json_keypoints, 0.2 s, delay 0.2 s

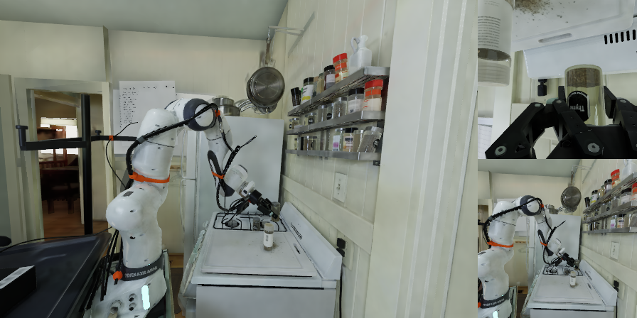R 584 21 168, 55 -68 -49, 78 63 -1, 44. Camera 50 -588 506, 44 89 -8, 90 -44 5
{"arm": {"points": [518.2, 103.0, 226.2, 559.1, 1.2, 168.0, 608.4, 41.4, 167.3]}}

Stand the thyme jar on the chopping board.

{"arm": {"points": [511.2, 100.9, 149.9, 566.6, 12.4, 89.6, 585.3, 27.4, 89.5]}}
